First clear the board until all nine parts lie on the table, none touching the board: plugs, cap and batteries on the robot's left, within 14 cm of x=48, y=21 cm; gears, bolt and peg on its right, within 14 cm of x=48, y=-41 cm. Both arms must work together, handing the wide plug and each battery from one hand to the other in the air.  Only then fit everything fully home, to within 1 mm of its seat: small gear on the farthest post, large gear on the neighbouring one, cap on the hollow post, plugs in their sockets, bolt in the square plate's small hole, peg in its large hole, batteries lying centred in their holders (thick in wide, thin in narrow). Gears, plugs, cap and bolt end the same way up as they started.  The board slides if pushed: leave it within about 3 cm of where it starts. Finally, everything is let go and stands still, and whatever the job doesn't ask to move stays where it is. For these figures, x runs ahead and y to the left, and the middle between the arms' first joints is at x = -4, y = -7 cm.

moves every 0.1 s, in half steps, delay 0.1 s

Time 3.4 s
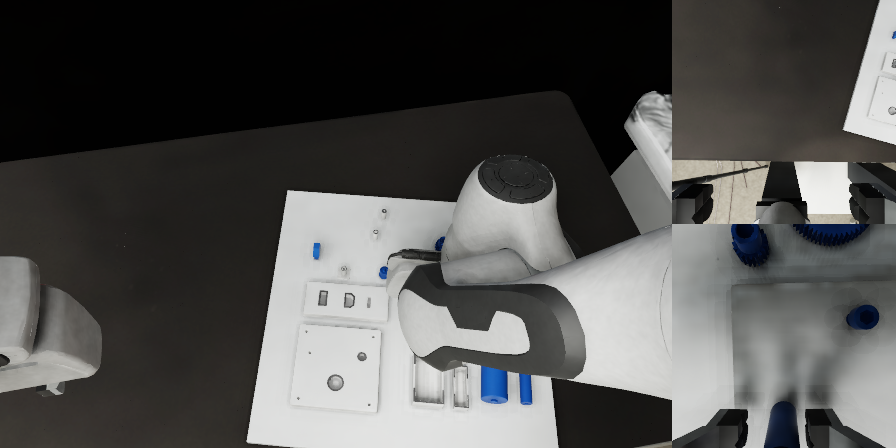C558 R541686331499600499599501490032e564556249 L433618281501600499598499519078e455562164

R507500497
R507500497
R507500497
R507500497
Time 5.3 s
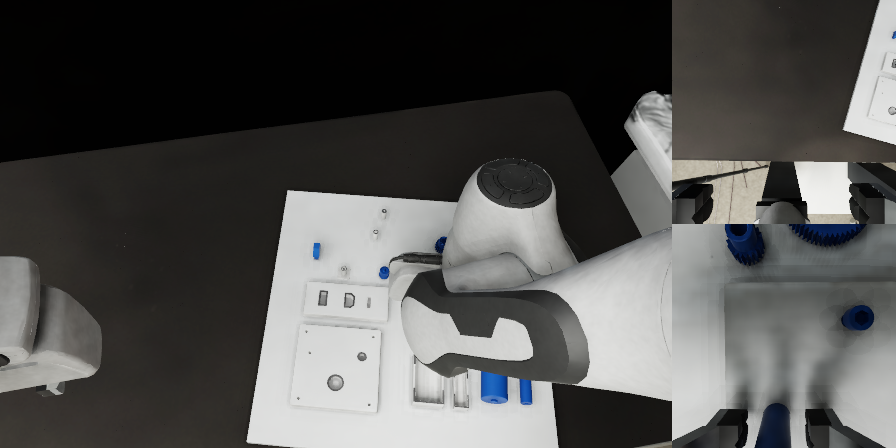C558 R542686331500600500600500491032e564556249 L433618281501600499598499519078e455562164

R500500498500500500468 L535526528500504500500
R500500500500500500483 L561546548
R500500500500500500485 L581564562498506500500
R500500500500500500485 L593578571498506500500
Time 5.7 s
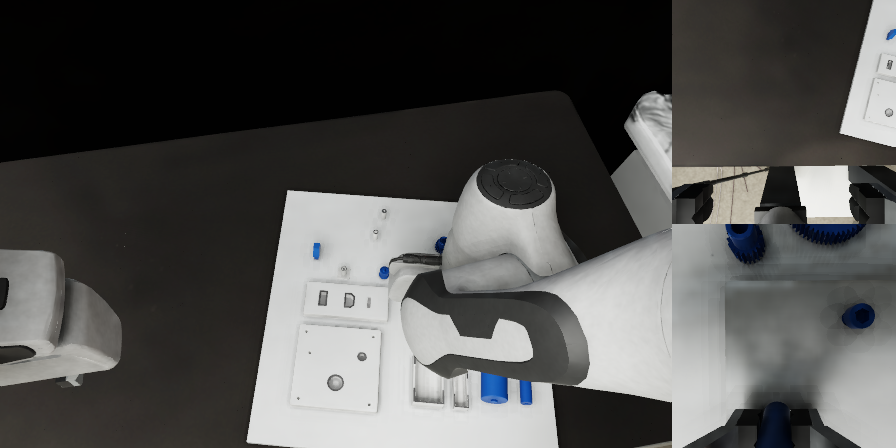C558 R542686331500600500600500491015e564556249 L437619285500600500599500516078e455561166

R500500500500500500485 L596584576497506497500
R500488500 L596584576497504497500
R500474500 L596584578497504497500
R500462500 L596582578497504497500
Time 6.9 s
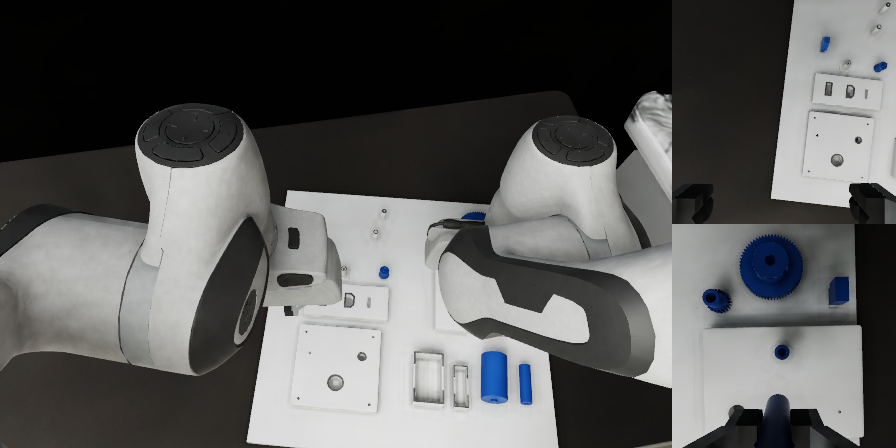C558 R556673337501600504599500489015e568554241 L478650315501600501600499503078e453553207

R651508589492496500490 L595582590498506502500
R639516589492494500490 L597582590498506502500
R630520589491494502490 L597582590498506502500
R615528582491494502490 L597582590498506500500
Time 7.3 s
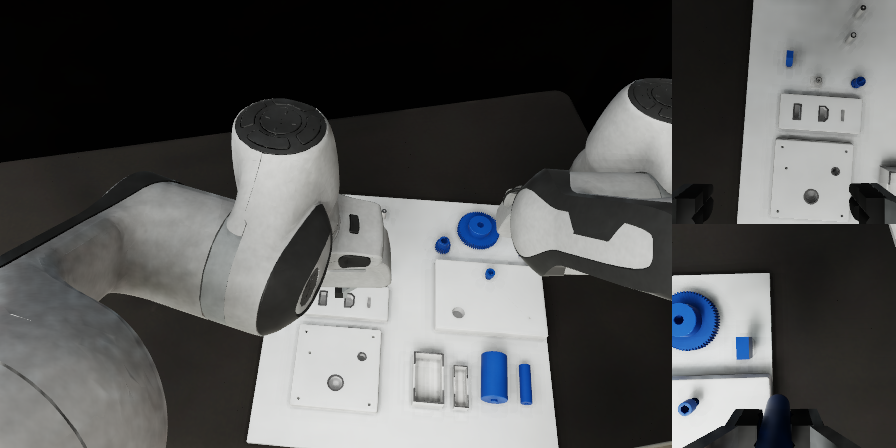C558 R578672347501600504599499489015e572556247 L491660325500600500600500498078e454556224

R604536577491496502490 L599582591498506500500
R578554564491496504490 L592580587
R556570553493496505490 L588576584500504502500
R530576539492496507490 L576568574500504502500
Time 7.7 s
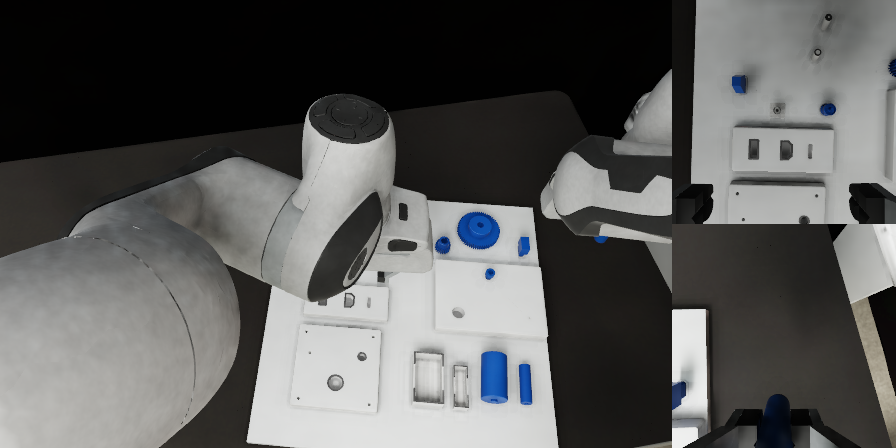C558 R594675356503600503599497489015e574559257 L505669336500600500600499494078e457563241

R514578530494496507490 L565560567
R507566526499496506490 L550550556
R503554523501498506490 L537540547500500502500
R504536521 L522530533
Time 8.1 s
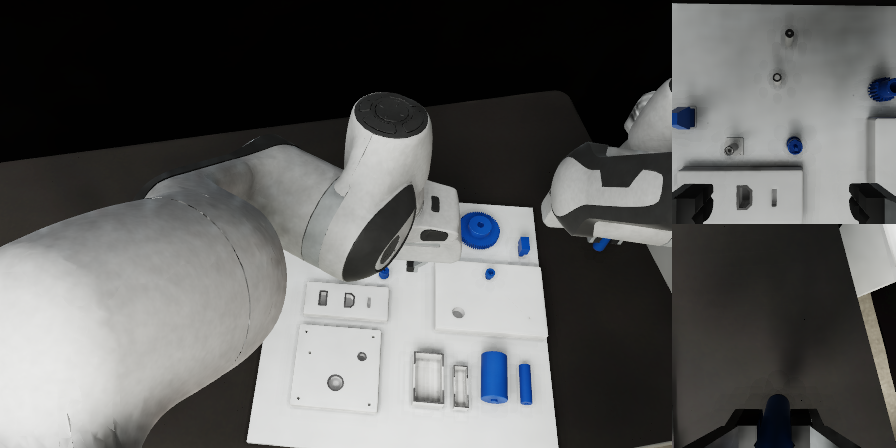C558 R596684357503600500599497490015e575563265 L514676343501600500600499491078e460570251

R504524521501498506490 L511520523
R502516521501498504490 L503514515
R502512519501498504490 L500510510
R502514519501498504490 L498510508
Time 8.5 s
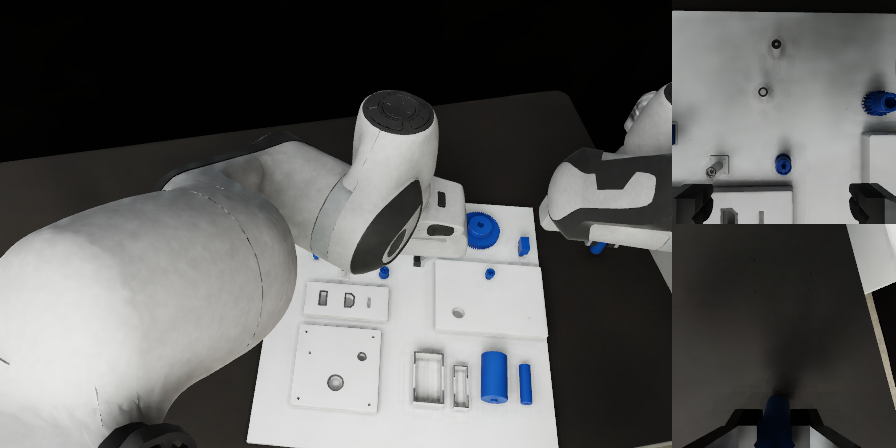C558 R596686358503600500599497490015e575564267 L516678346502600500600498491078e461573255

R503514517501498506490 L499510506
R503514515 L499510504
R501512513 L502508502
R500506508 L502504502
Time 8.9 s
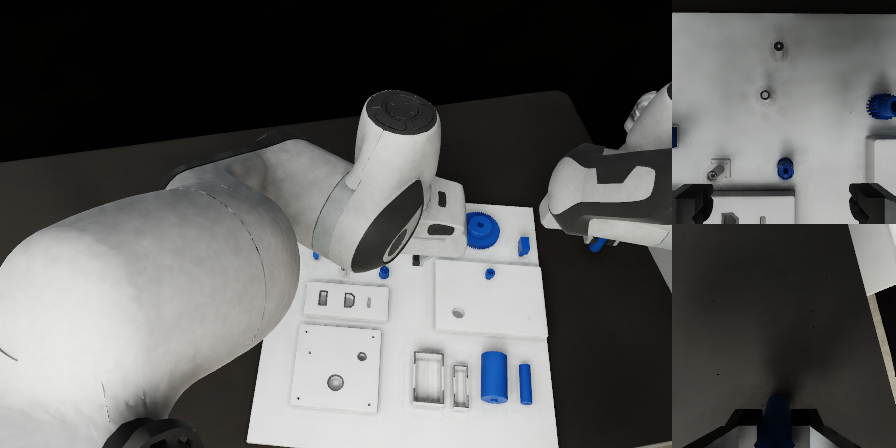C558 R597687359501600500600499490015e576565268 L516679346501600500600499492078e461574255

R497502503
hold
R497502497
R497502497
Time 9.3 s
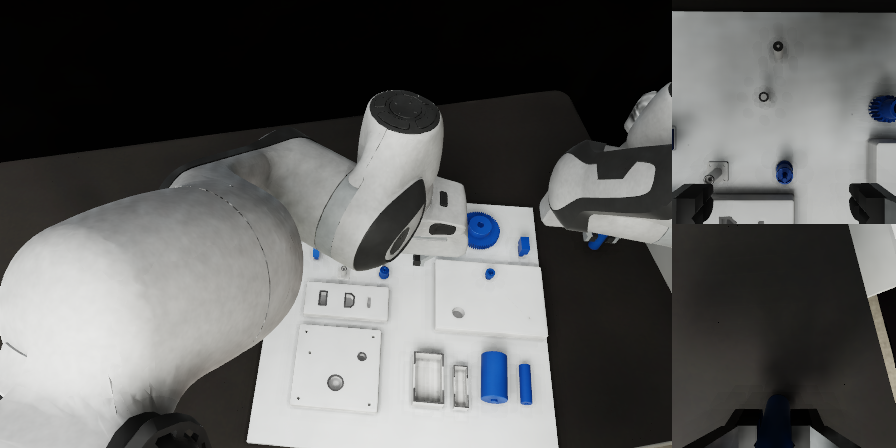C558 R597688360500600501600500491015e576565269 L517680347500600500600500492078e461574256

R497502497
R498500498
R499500496
R499500496
R499500496
R499500496
R499500496
R499500496
R499500496
R499500496
R499500496
hold
L501524496500502500460
L503548497500502500460
L503560497500500500468
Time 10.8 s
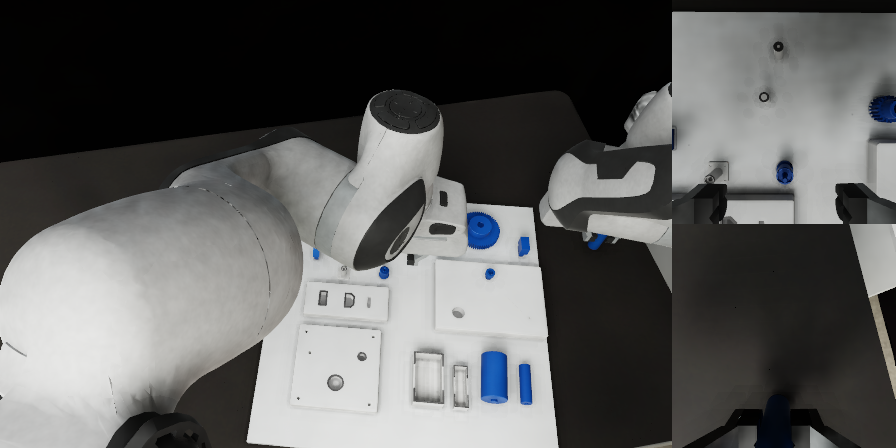C558 R597688360500600501600500491015e576565269 L516680347500600499600500492051e462575256

L506566499502500498490
L507550504503500497509
L507534506
L505518507
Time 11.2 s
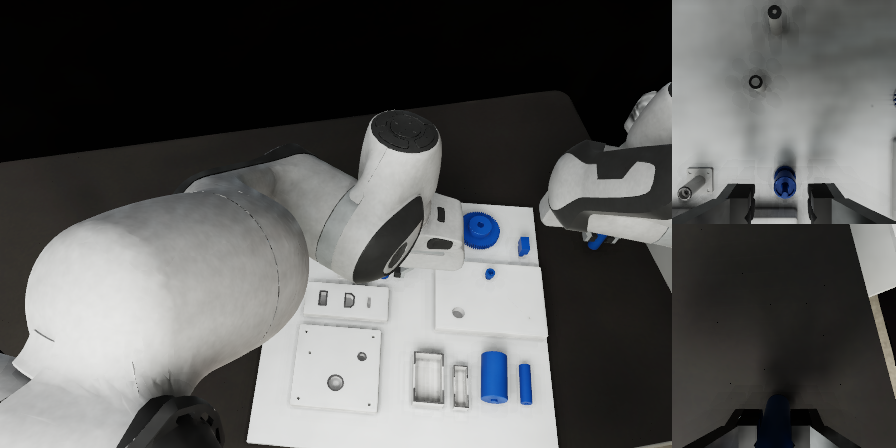C558 R597688360500600501600500491015e576565269 L516687345499600498600501491030e462577259

L504508509507500497500
L504506509507500497500
L504506509505500497500
L503508505
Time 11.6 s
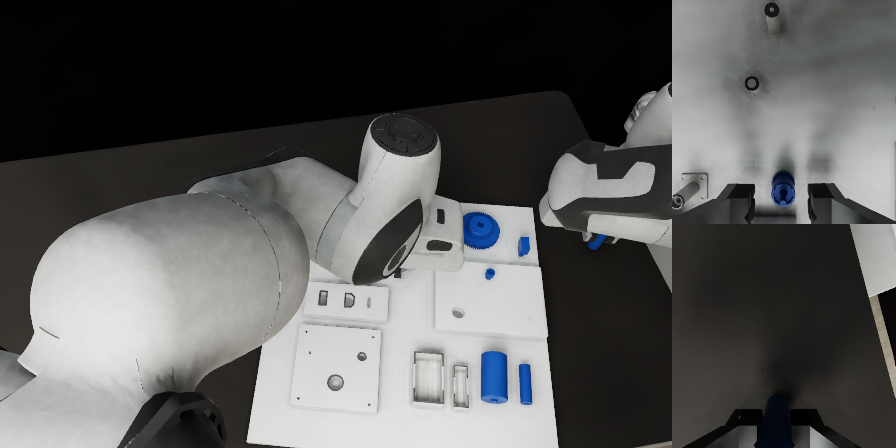C558 R597688360500600501600500491015e576565269 L517688346500600499600500491030e462577259

L502508502
L500508500
L500504498
hold
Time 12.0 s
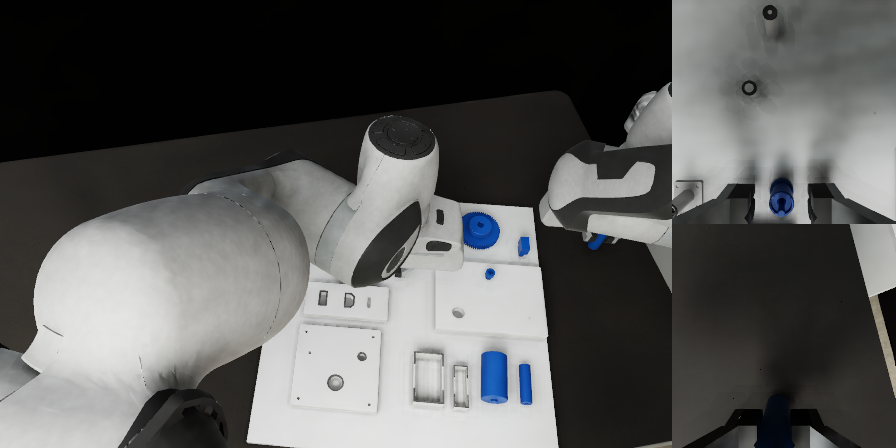C558 R597688360500600501600500491015e576565269 L517689347500600500600499491030e462578259

hold
hold
hold
R499500496500500500518 L500498500500498500470
R499498496500500500518 L500498500500498500470
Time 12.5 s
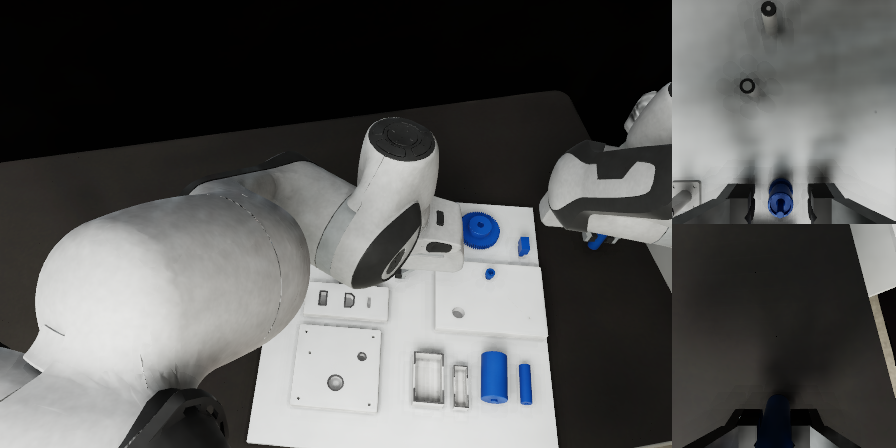C558 R597688360500600501600500491015e576565269 L517689346501600500600499491023e462578260

R499498496500500500517 L500498500500500500486
R502494502 L500498500500500500488
R504472509 L498476500500500500488
R504456511 L496454499500500500488
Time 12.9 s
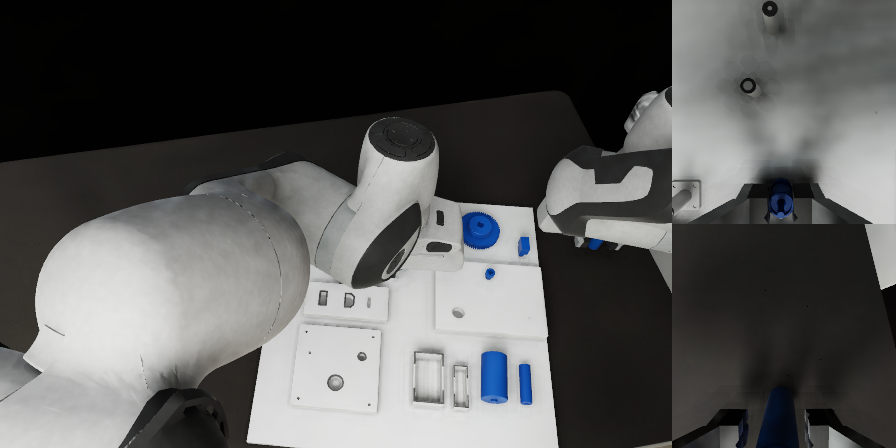C558 R596689359500600499600500491031e576565269 L517689346501600500600499492012e462578259

R504444509 L463432492
R505436507 L430418483
R502436502 L380432468
R498436500 L344450454494502499490
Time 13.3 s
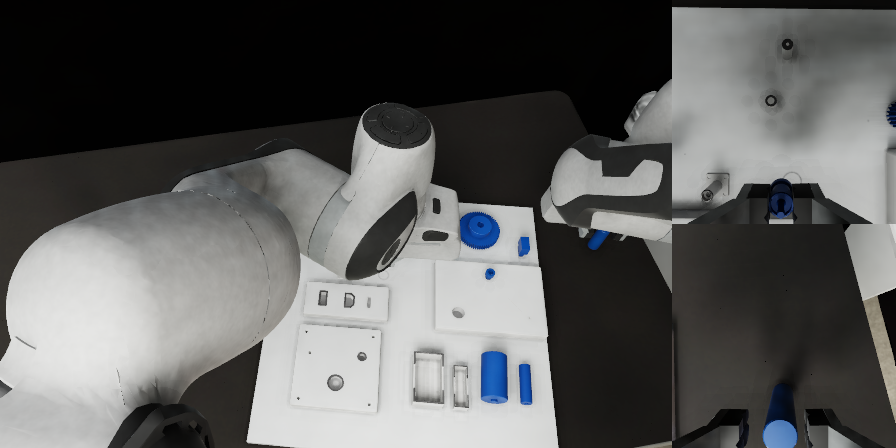C558 R596683360499600502600501491031e576563266 L513682348500600503600500493012e460574256

R479446491 L324472444492504498490
R460456485 L319486439493504496490
R436470476 L323492440497504495490
R417480466 L329492441497504495490
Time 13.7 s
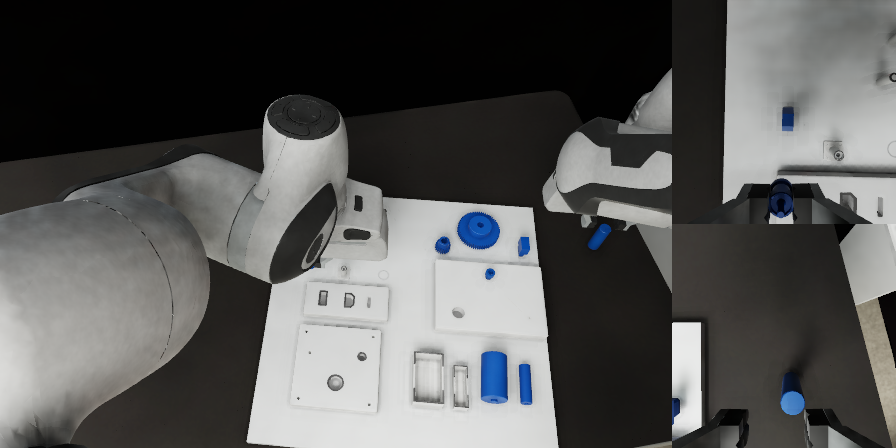C558 R593676359498600502600502492031e575561261 L488678344498600501600502493012e453567248

R406486460497502495500 L332492442499506496490
R405488457497502495500 L336490443499506494490
R409488456499502494500 L346490447499506494490
R413488459499504494500 L353492450499504494490
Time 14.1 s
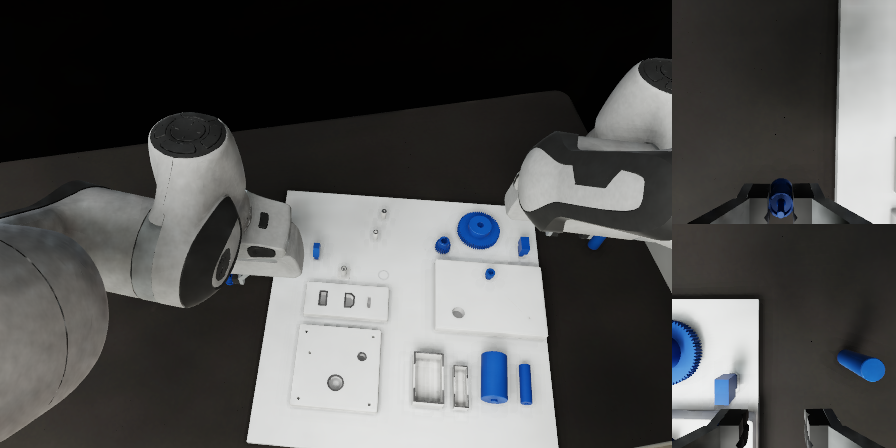C558 R578676354497600500600503493031e572559257 L461678338498600500600502493012e447562241

R419488460502504492500 L372502456501504494490
R424490465502504492500 L388512462501504494490
R433492469504504493500 L417532468501506494490
R440494475503504495500 L440548475499506494490
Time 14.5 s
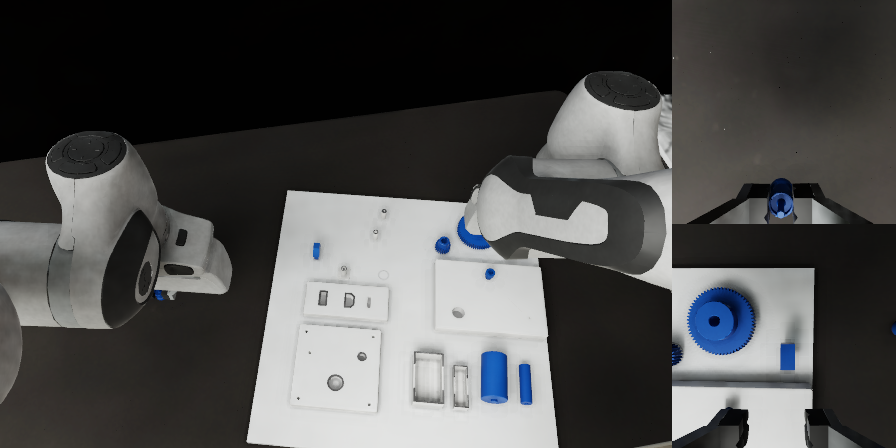C558 R565675349498600499600502493031e569557252 L440679333497600500600503494013e443560237

R449496479505504495500 L469558483500506492490
R456498485505504495500 L488564491499506494490
R468500489505504495500 L498558500499504494490
R477502493505504495500 L502550502499504494490
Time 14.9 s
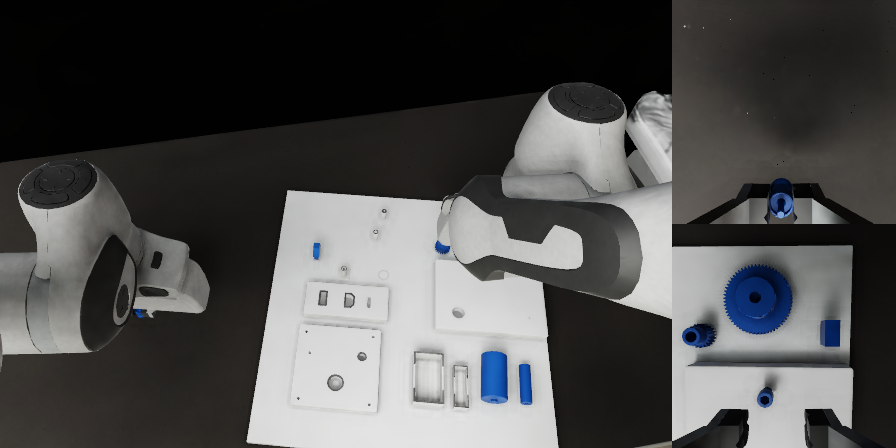C558 R556676345498600498600502492031e568556250 L434686330498600500600502493013e441561238

R488500497505504495500 L499532504499504496490
R496498501505502495500 L497520503
R499496504505502495500 L497510505
R499494506505502495500 L497504505
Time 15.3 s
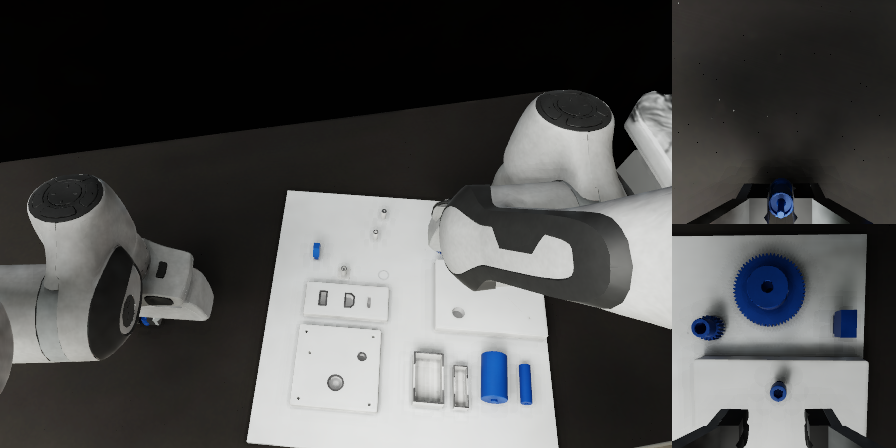C558 R554677344498600498600502492031e567556250 L434691329499600499600501493013e440563241

R499494506505502495500 L497504505
R499494506505502495500 L497504505
R499494504505502495500 L497504505
R500496502 L497504505
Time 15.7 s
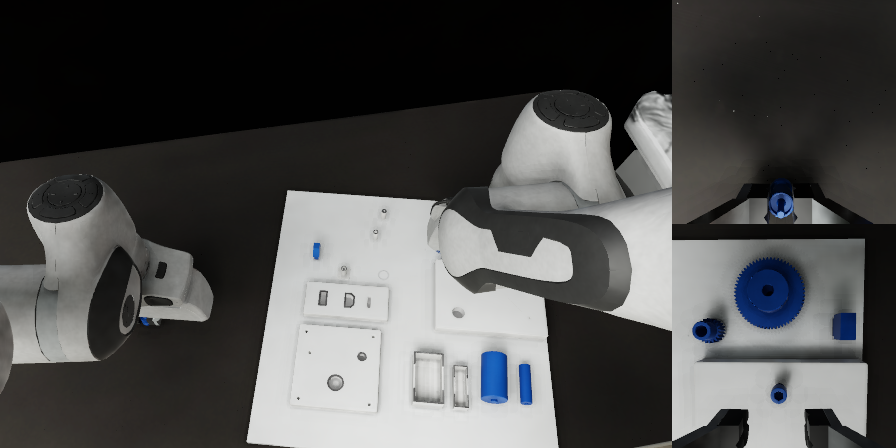C558 R554676344499600499600501492031e567556250 L434691329499600499600501492013e440563242

L499504506
L499502506
R504500499 L499502504
R504500501
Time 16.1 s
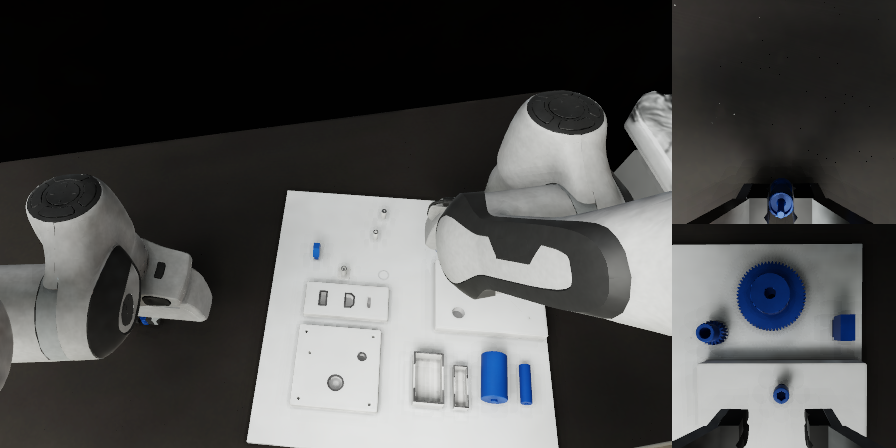C558 R554676344500600501600500491031e567556249 L434691330500600499600500491013e439563242

hold
hold
hold
hold
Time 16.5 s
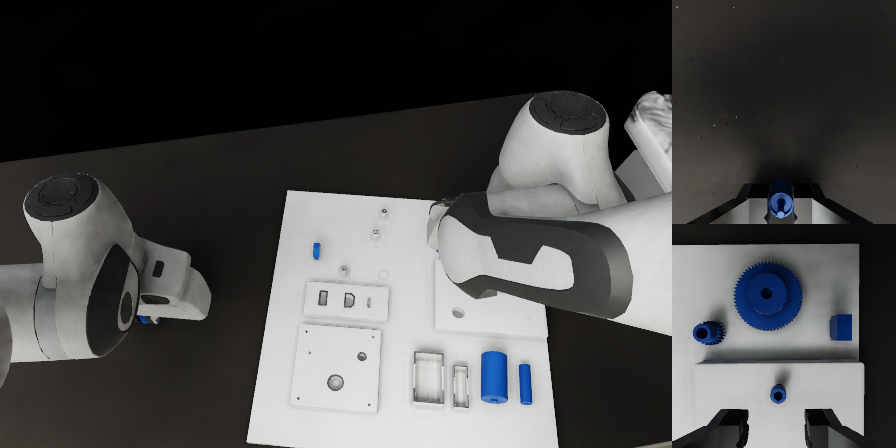C558 R554676344501600501600499491031e567556249 L434691330500600500600500491013e439563242

R500508500 L502500498500500500518
R500516500 L502498498500500500518
R500524500 L502498498500500500518
R500530502
R501532504 L502470498
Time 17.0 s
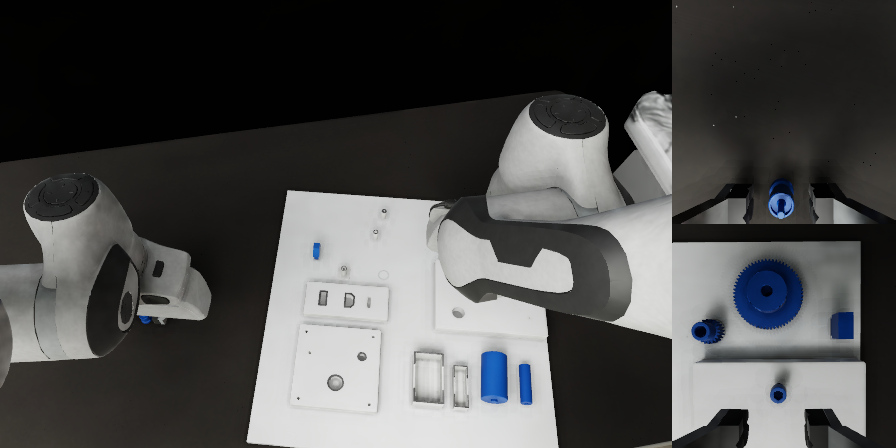C558 R554677344501600501600500491031e567556249 L434691330500600500600500491031e439563242

R501534506 L502442498
R500534508 L532420511
R498532508 L561404519
R498530508 L607418535
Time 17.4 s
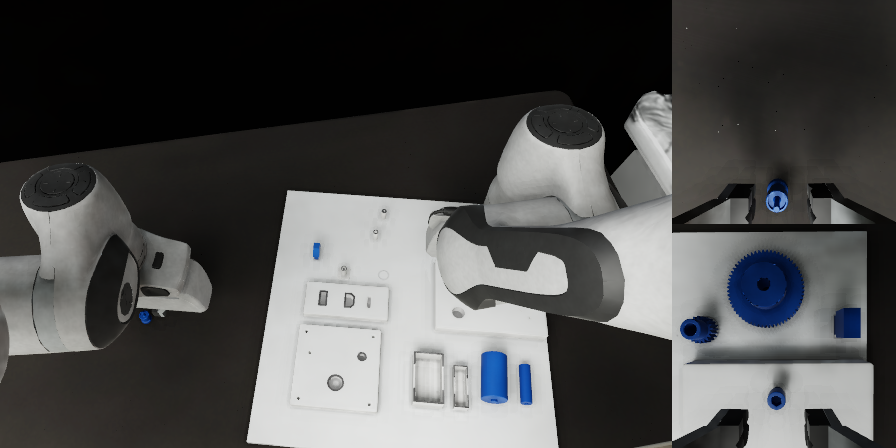C558 R554680344501600501600500491031e567557251 L436687332501600501600499491030e440562241

R499528506 L643440547
R501528506 L666464556498494502500
R501526506 L675482564495494503500
R501526506 L669494569495494503500
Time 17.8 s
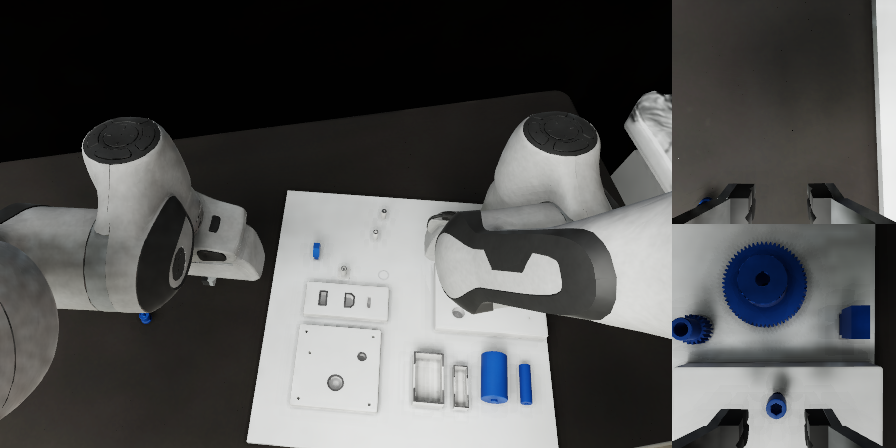C558 R554682344501600501600500491031e567557253 L456677339502600502599498489030e445562240

R499524506 L660502575495494505500
R499522506 L638504572496494507500
R499520506 L622504569496494507500
R499518506 L592504558496494509500
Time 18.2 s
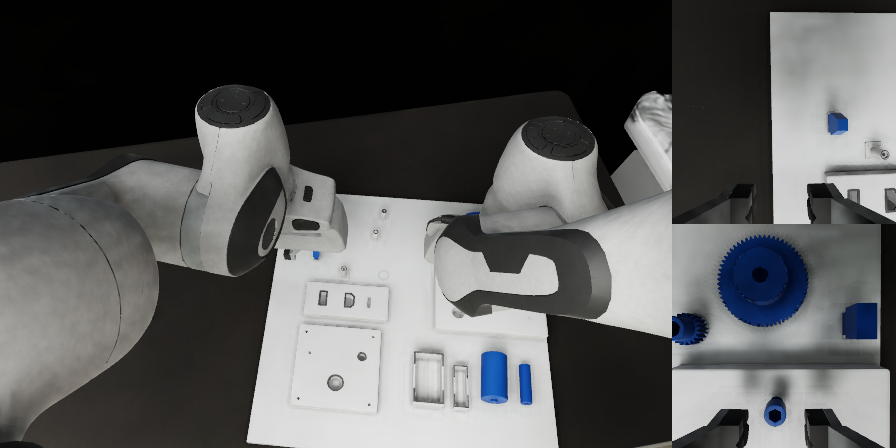C558 R554684344501600501600500491031e567558254 L482676348504600501599496490030e450566248

R499518506 L570502548498494510500
R501516506 L538500533498494510500
R501516506 L516498522498494510500
R501514506 L499496512498494510500
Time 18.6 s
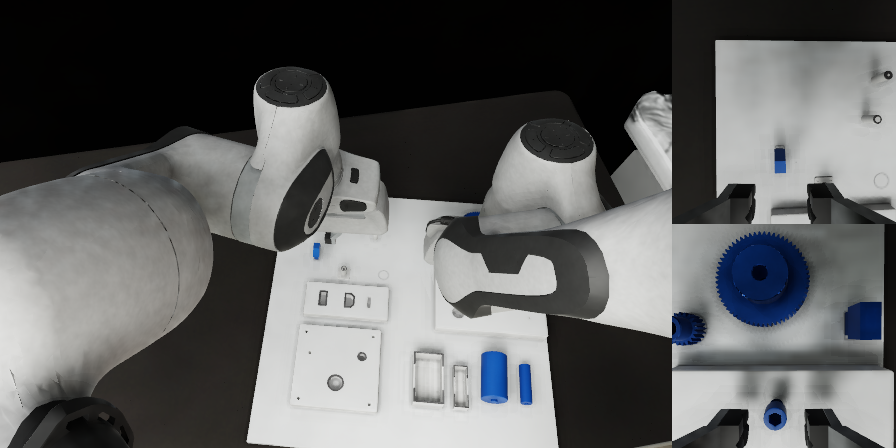C558 R554685344501600501600500491031e566558255 L493677354505600501599495490030e454571254

R499514506 L494494507500496510500
R499512506 L495494503500496510500
R499512506 L494494501500496510500
R499512506 L496496501500496508500
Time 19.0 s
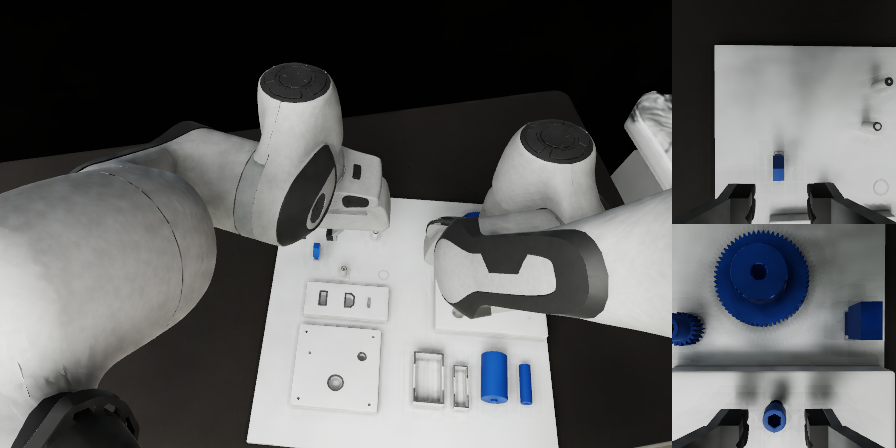C558 R554685344501600501600500491031e566558255 L493677355504600500600496491030e454572255

R499508506 L500496500499498506500
R498504508
R498500508
R499498506
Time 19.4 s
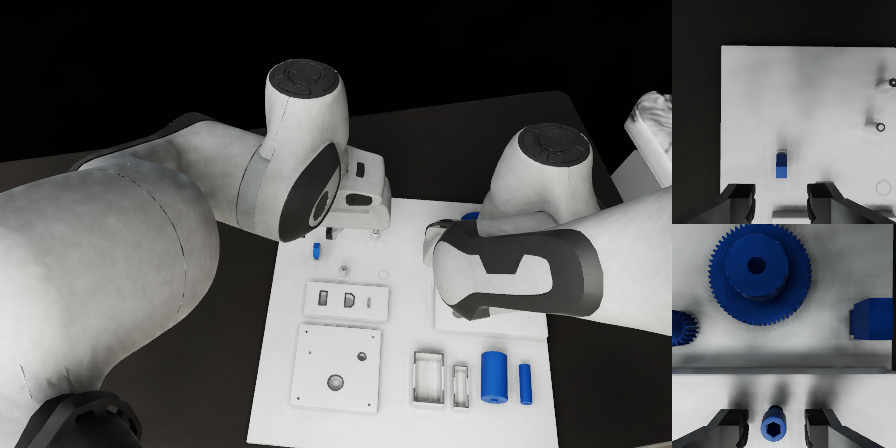C558 R554687344501600501600500491031e566559257 L493676355501600500600499492030e454572255

R499498504
hold
hold
hold
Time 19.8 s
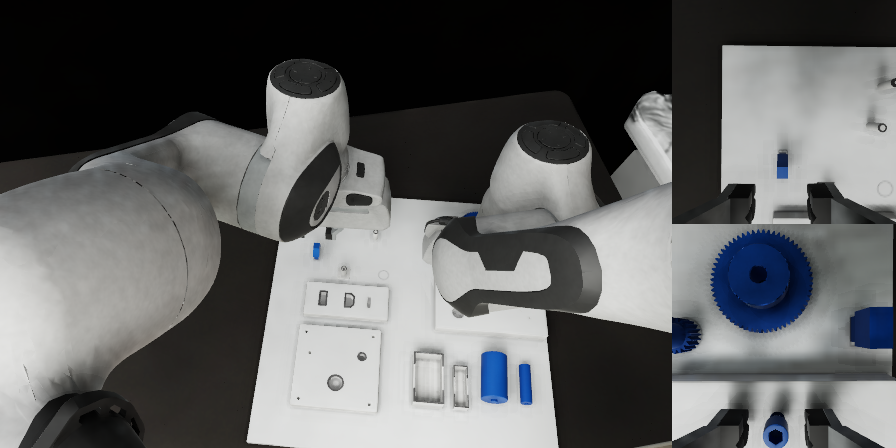C558 R554687345500600501600500491031e566559257 L493677355500600500600500492030e455572255

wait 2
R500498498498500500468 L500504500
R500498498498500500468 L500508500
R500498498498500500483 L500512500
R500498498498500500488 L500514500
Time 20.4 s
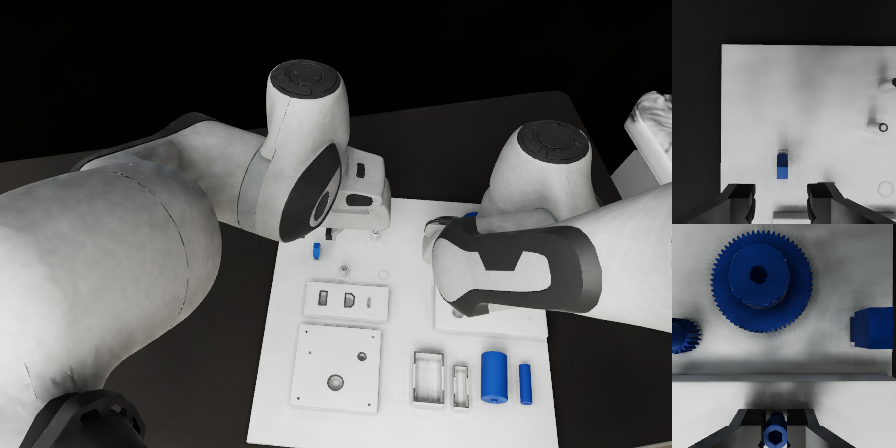C558 R554687345501600501600500491012e566559257 L493677355500600499600500492030e455572255

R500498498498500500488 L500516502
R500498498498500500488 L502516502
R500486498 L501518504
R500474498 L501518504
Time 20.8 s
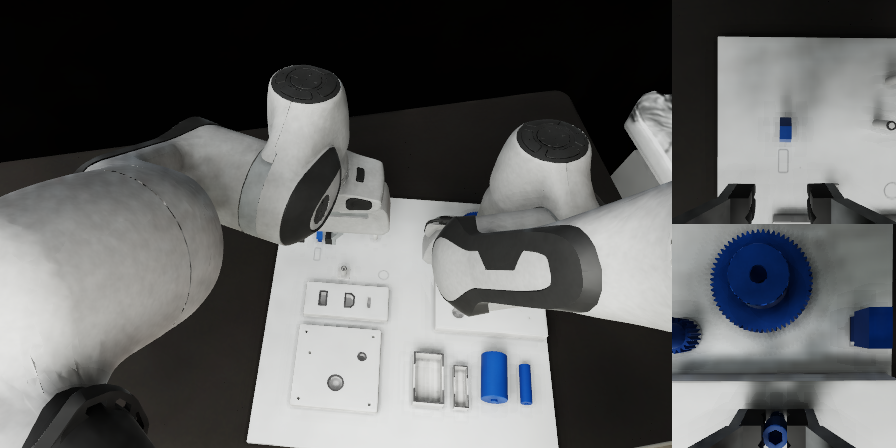C558 R554687345501600501600499491012e566559257 L493679354500600498600500492030e455573256

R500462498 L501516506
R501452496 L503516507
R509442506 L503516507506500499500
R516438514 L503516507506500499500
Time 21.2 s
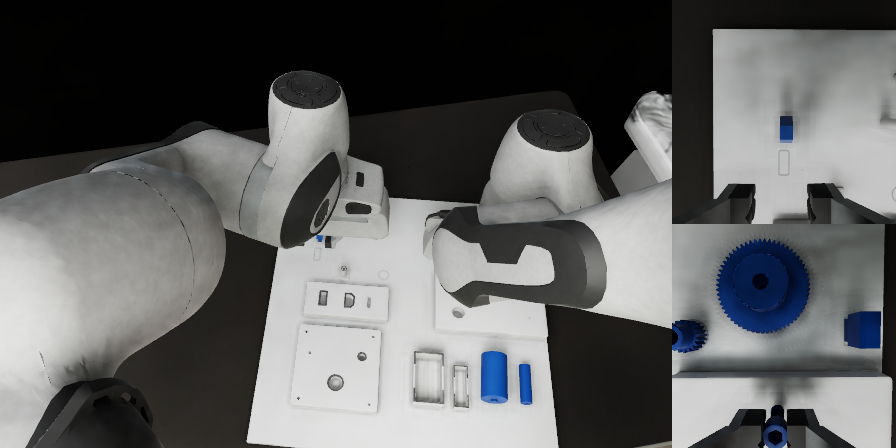C558 R554683345501600499600499491012e566558256 L492681354500600497600500492030e455574257

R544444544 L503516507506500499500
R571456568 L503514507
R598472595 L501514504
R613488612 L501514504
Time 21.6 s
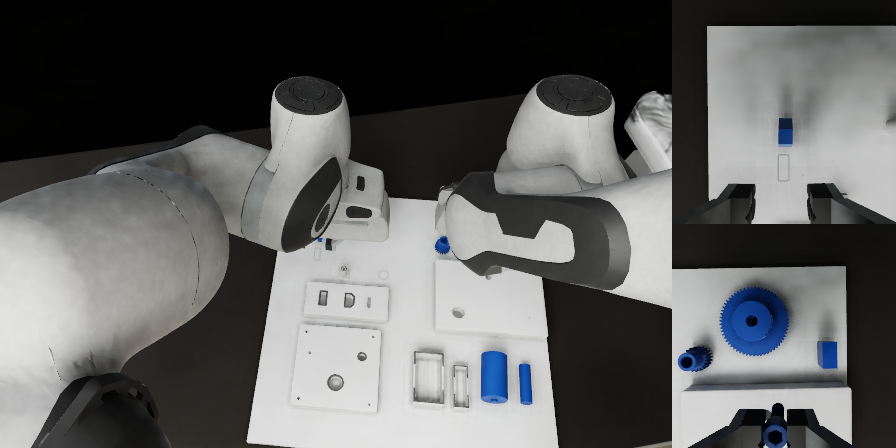C558 R559675351501600501599499489012e568558255 L493683354499600498600501491030e455575258

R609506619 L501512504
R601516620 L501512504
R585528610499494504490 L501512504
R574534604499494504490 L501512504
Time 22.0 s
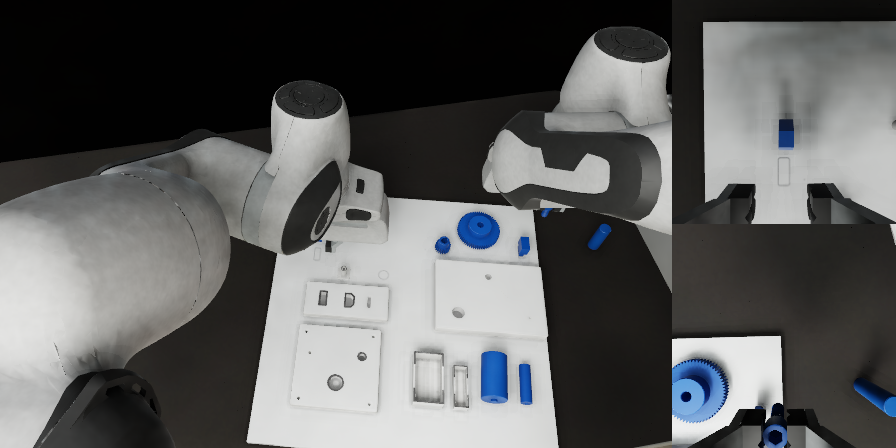C558 R576674366503600501599497489012e571562264 L492685354499600498600501491030e455575258

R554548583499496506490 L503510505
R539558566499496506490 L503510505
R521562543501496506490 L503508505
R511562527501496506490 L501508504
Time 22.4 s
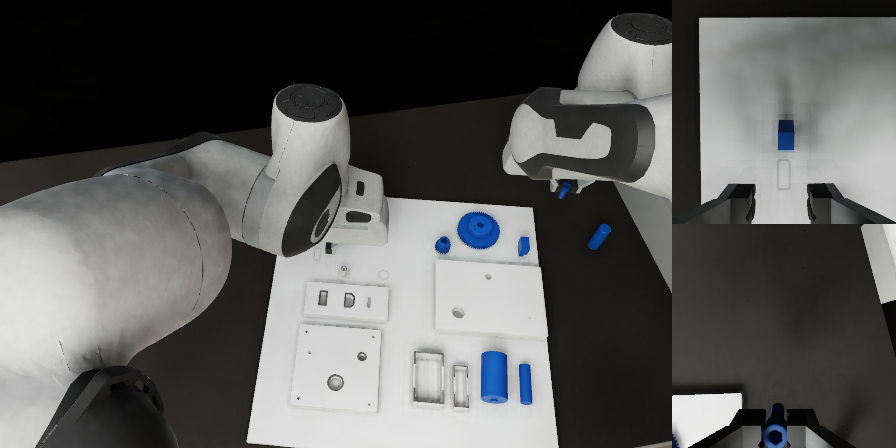C558 R585680377503600500599497489012e573569274 L493686354499600498600501491030e455576259

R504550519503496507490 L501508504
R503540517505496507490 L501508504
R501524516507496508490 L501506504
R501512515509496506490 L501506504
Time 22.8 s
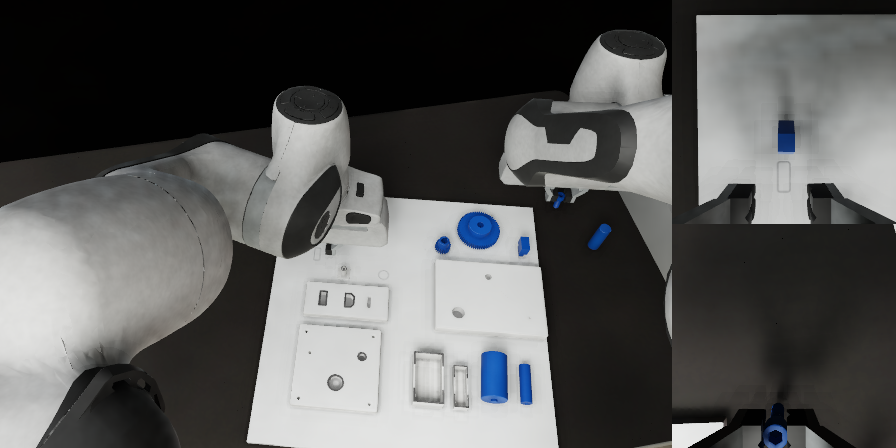C558 R586687378503600497599496490012e573573279 L492687354499600498600501491030e455576259

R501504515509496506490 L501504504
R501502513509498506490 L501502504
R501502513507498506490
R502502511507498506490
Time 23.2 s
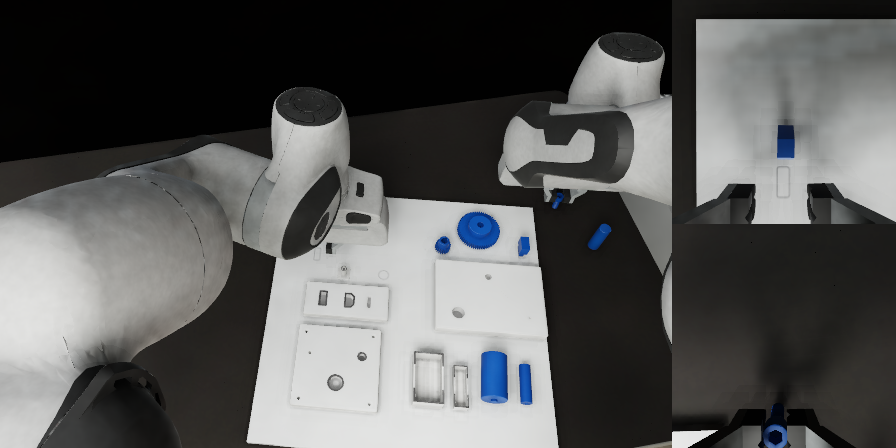C558 R586688378503600498599497490012e573573280 L493687355500600499600500492030e455576259

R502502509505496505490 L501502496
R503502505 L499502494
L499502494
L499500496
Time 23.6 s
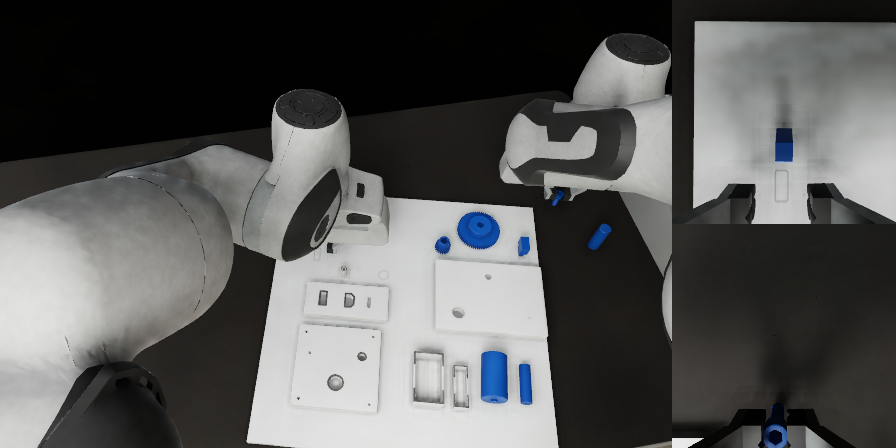C558 R586688380501600501600499491012e574573280 L493687355500600500600500492030e455576260

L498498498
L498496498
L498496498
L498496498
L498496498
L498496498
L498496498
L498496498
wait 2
